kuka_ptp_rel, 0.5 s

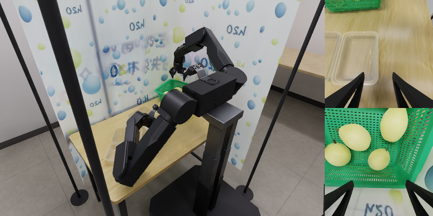R joints 65 159 -16 -62 -36 53 -21, 535 -331 167, 1 0 -100, 94 34 1, 99. L joints 6 -45 -21 123 58 -41 -63, 255 130 104, 12 -70 -70, -99 -15 -1, 54. Camera -484 703 864, 63 -53 -56, -65 -76 0

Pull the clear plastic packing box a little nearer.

R: PTP_REL {A1 0.05, A2 0.12, A3 -0.12, A4 -0.01, A5 -0.25, A6 0.09, A7 0.23}
R: GRIP(99.0)
L: PTP_REL {A1 -0.10, A2 -0.05, A3 -0.05, A4 -0.06, A5 -0.05, A6 -0.08, A7 0.30}
L: GRIP(43.6)
